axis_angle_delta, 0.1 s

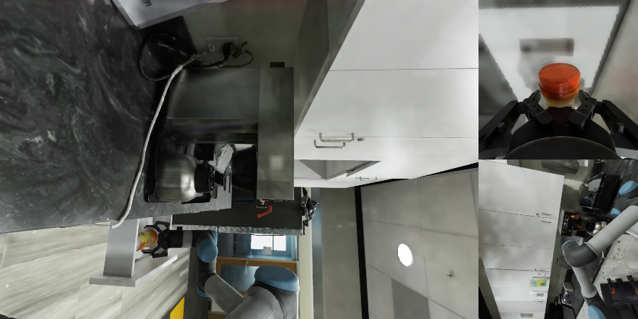R 579 -357 -130, -20 31 -93, -85 -53 0, 85. Camera 186 550 342, 69 -72 -9, 7 -5 100

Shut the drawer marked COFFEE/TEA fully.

position: 0.0 0.0 0.8; rotation: -0.47 -0.74 0.49 0.1; gripper: 8.5
